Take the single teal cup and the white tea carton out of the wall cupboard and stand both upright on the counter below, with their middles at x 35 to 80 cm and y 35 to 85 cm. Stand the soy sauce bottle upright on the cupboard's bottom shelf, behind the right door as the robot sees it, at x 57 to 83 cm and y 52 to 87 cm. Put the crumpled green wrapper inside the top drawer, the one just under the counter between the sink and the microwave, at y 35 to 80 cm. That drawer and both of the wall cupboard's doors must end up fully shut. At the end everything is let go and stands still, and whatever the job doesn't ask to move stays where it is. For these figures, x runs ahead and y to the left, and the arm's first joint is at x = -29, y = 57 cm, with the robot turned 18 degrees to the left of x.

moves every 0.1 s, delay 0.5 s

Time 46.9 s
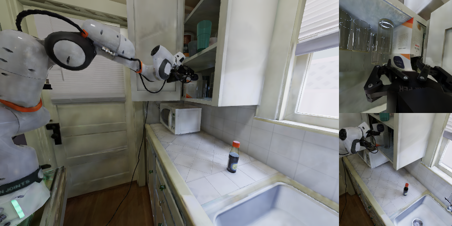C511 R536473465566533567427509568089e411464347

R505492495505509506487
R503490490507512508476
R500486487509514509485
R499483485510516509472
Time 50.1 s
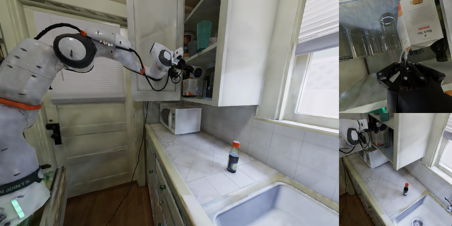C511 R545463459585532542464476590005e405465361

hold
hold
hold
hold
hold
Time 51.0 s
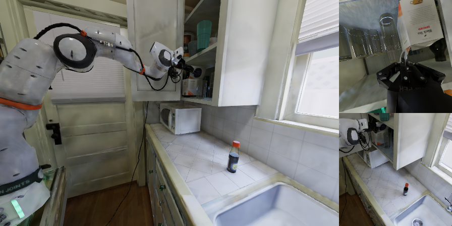C511 R545462459584533543463476590005e405465361

R502503498500494500496
R504504496501488500496
R506505492502482500496
R508505488503479499496
R498504483503483499496
R488502481502488498496
R473501481502493498496
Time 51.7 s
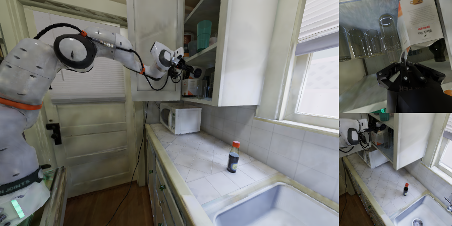C511 R545463460582534546461476589005e406465360

R461502482501496498496
R453503479
R450505474
R449508470496501499496
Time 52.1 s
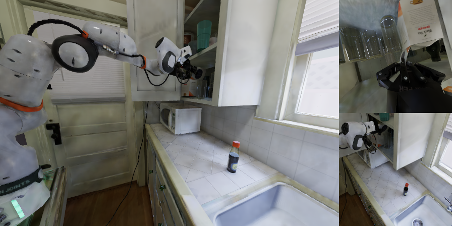C511 R547465455572534560446473580005e411465351

R450510467496502499496
R451513465495503499496
R454515465495503500496
R466517473495504500496
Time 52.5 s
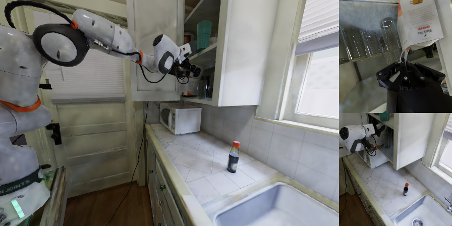C511 R541463450569530566441471575005e408461341

R471518475495504499496
R479518481496504499496
R476515479498503499496
R482513483498503499496
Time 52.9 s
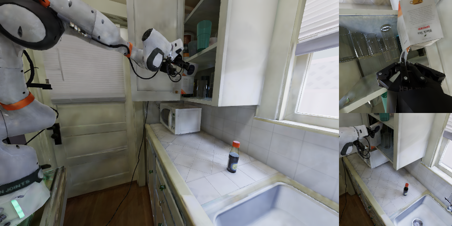C511 R528460442567530568439470574005e397453333

R476511479499503499496e472492488
R483509484
R476510480
R471511476
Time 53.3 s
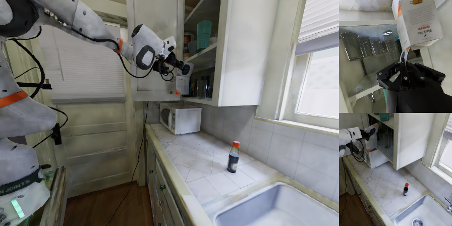C511 R519461436568532566440472575005e387448327

R464512471
R470510476
R477522480502499500496
R484535484
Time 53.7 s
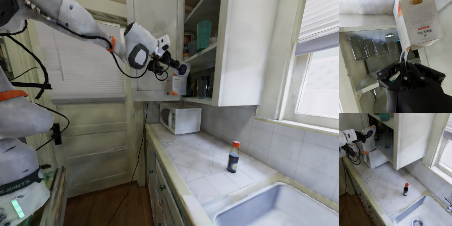C511 R513462431569533565441473576005e380446323

R488547485501497500496
R492554489501496499496
R494556492501495499496
R495555495502495499496
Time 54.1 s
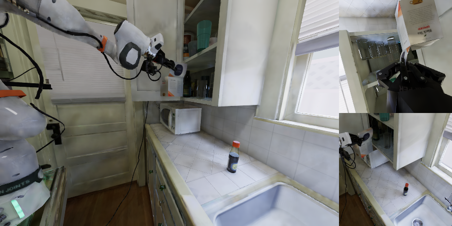C511 R506464424569533564441475577005e373445318

R494541498502496500496
R494539499502495500496
R495540499502495499496
R497545499502495499496
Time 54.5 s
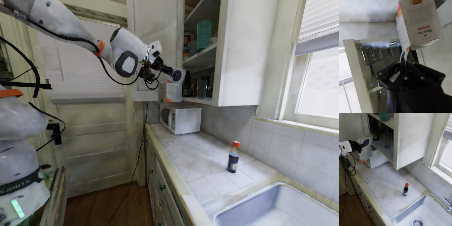C511 R504476419569533565441474576005e375447312

R496538500502496499496
R496540501502495499496
R496541501502495499496
R497546500502495498496
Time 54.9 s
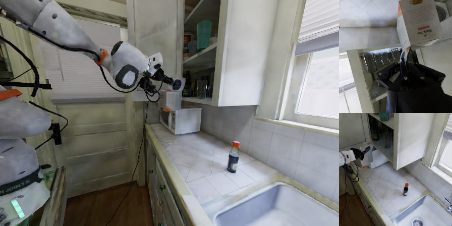C511 R504489417566534567439474575005e381450307

R496537501503496499496
R495539502503495499496
R495540503503495499496
R496545502503495498496
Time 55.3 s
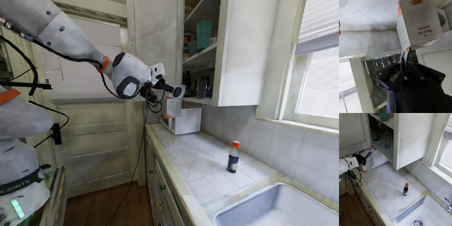C511 R505500415564534568436474573005e388454302

R495537503503496498496
R496538504503495499496
R497539504503495499496
R499544504503495499496
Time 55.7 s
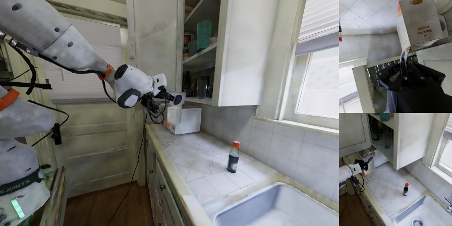C511 R506512413562535570434474571005e396460298

R499534505503496498496
R508532508503495498496
R517529510503494498496
R526531510503493498496
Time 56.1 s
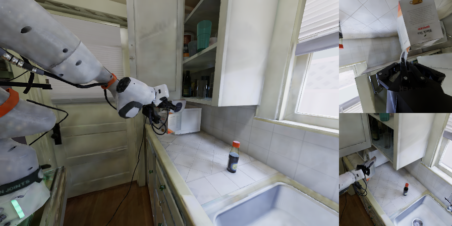C511 R507524411560535572432474569005e403467294

R521525511503494499496
R527520513503494499496
R532515516502493499496
R539513518501493499496
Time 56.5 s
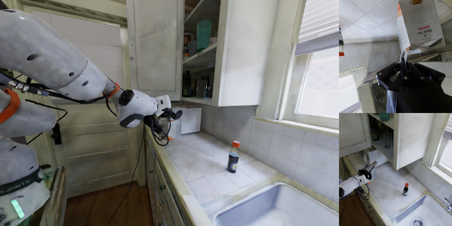C511 R508536410558535574430474567005e410476290

R531510517501494500496
R534510517501494500496
R535511519501494500496
R541512519501493499496
